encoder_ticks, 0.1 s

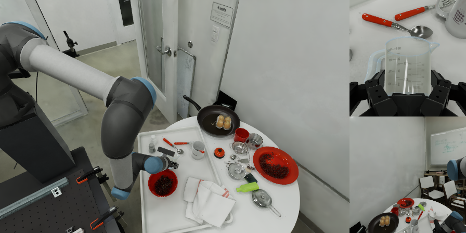R joints -234 19 79 -193 -54 -82, 495 -206 43, 51 29 -81, 50 -87 0, 72. Camera 175 -684 1019, 42 56 -71, 80 -60 0
-610,2269,2948,-153,1433,1116,72

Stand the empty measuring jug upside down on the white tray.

-609,2265,2950,-146,1433,1117,32
